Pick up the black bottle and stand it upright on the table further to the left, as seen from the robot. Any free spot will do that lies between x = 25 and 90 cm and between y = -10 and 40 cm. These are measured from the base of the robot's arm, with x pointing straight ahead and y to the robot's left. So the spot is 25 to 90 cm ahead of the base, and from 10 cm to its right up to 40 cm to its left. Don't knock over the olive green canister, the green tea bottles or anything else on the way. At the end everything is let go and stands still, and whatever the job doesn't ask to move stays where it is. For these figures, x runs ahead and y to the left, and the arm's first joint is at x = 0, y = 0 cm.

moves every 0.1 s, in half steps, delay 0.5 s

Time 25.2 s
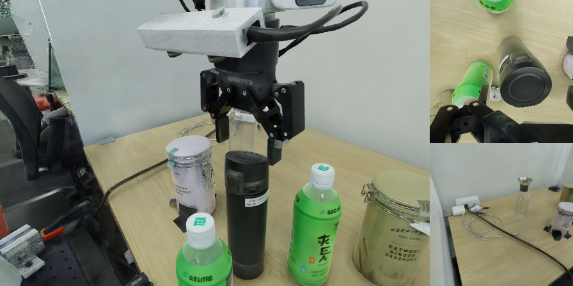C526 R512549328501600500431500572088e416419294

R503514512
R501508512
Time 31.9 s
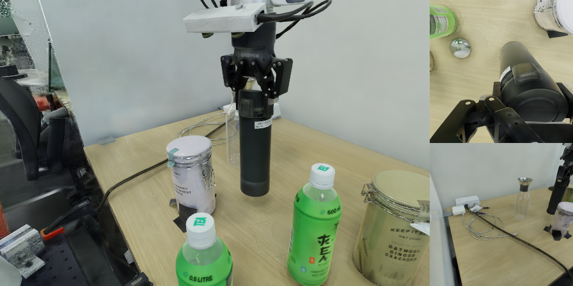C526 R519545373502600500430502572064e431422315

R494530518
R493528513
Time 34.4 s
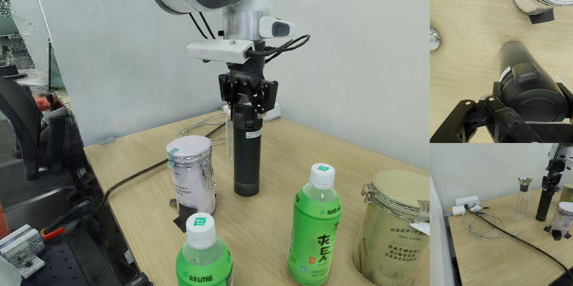C526 R518557383500600500432500573064e437426324

R506484497
R504486496
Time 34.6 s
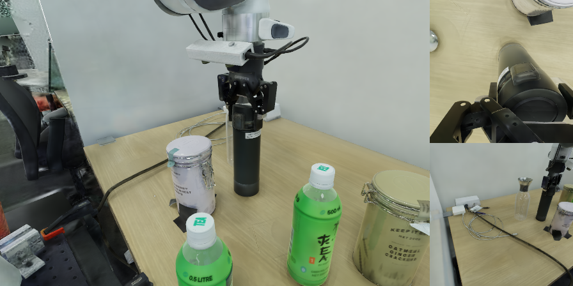C526 R516559383499600500432499573080e438426325

R504486496
R503488494
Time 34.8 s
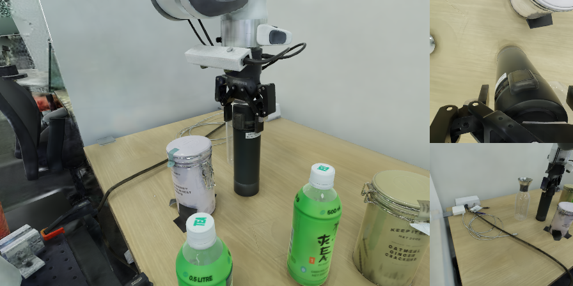C526 R516560383499600499431500573088e438427326

R503492494
R499496494
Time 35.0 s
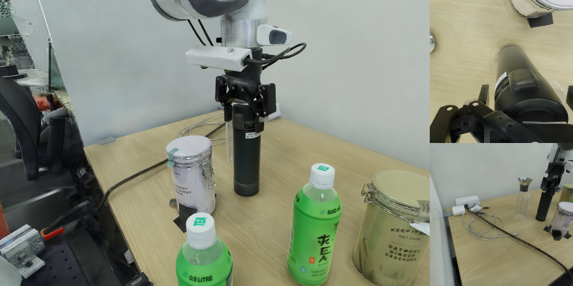C526 R516560383499600500431500572088e438426326

R497478494
R497456494
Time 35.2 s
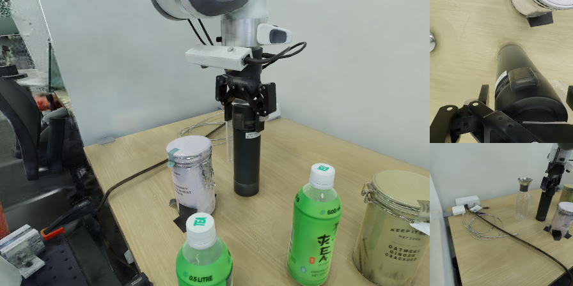C526 R516559384499600500431500572088e438426325

R497418494
R497386494
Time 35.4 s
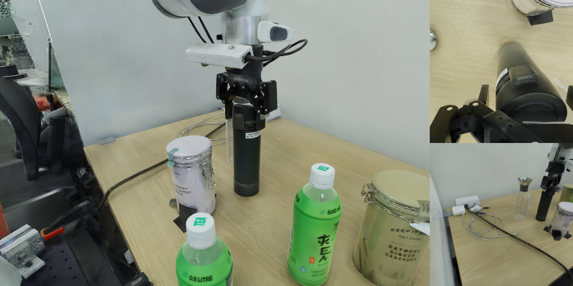C526 R517558384500600501431500572088e437426325

R496368496
R496366496
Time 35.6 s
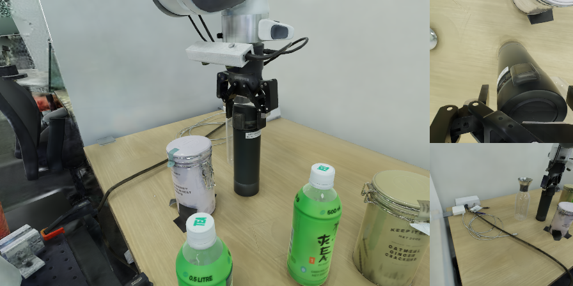C526 R517557384500600501431500572088e437426324

R494406495
R496450496496506500500
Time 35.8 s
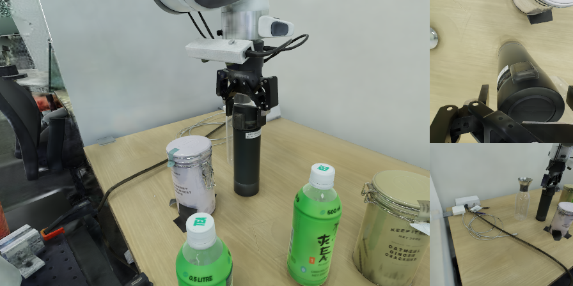C526 R517554383500600501431500572088e435425322

R498488496496506502500
R498506496494506501500
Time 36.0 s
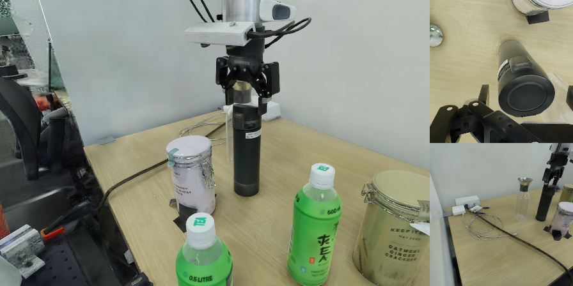C526 R517545383500600501430499571088e432423319

R500512496494506501500
R500510498494506501500
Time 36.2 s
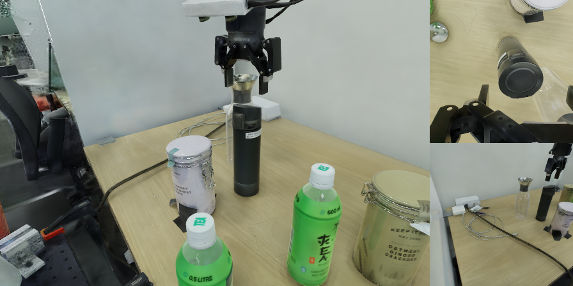C526 R517533383500600502429499571088e429421314

R502510500496504502500
R502508502
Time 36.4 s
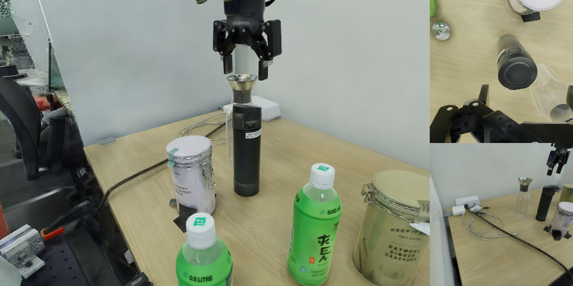C526 R517531383501600503429499571088e428421313

R504504504
R504500504
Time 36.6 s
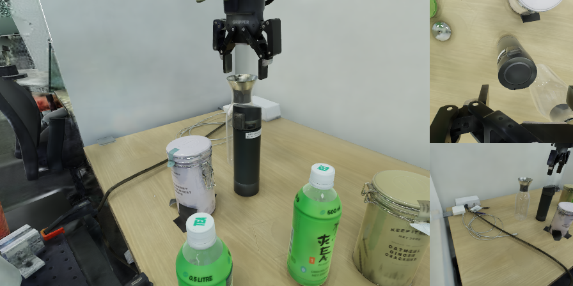C526 R516532383500600502430499572088e428421313

R503496506
R502496504
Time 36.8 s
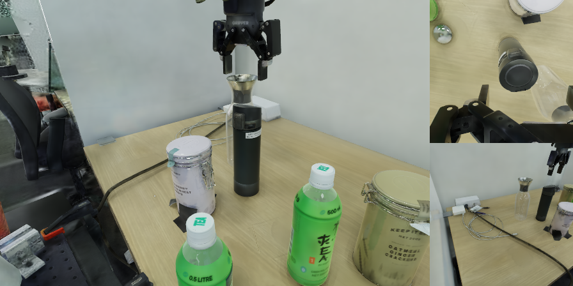C526 R516532382500600501431499572088e428421313

R500498504
hold
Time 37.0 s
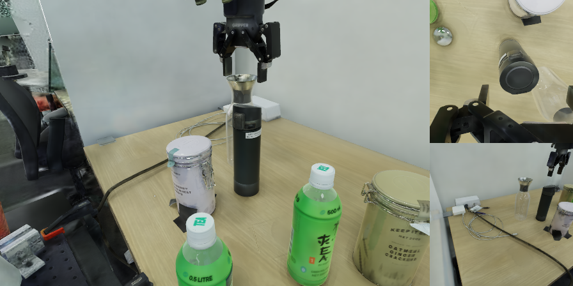C526 R516533382499600500431499573088e428421314

hold
hold
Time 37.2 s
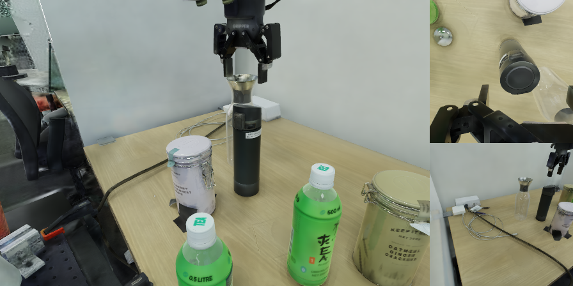C526 R517533382500600500431500573088e429421314

hold
hold
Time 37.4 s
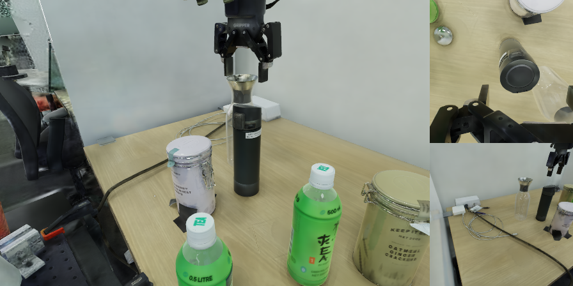C526 R517533383500600500431500573088e429422314

hold
hold
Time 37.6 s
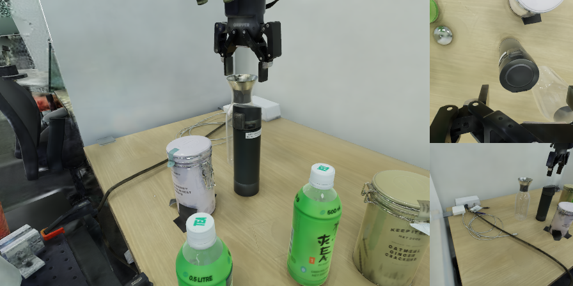C526 R517533383500600500431500573088e429422314

hold
hold
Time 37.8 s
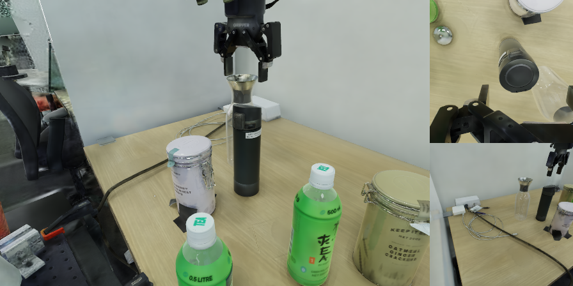C526 R517533383500600500431500573088e429422314

hold
hold
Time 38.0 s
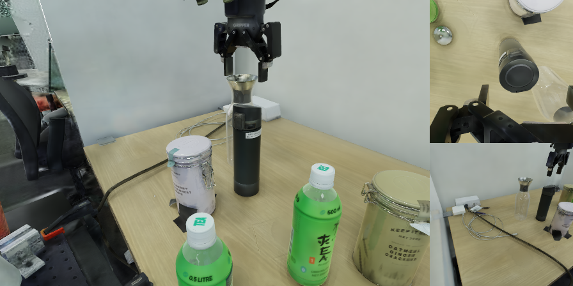C526 R517533383500600500431500573088e429422314

hold
hold
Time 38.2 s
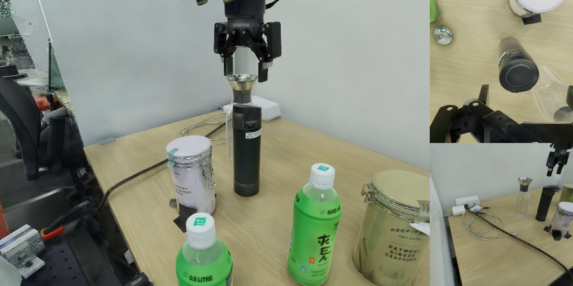C526 R517533383500600500431500573088e429422314

hold
hold
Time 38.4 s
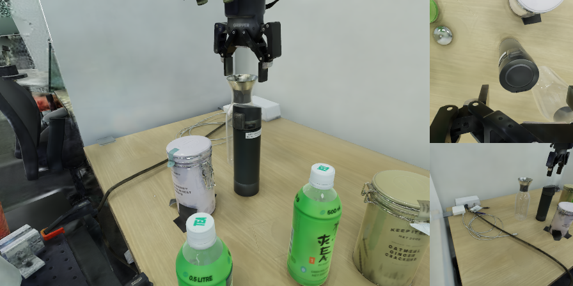C526 R517533383500600500431500573088e429422314

done
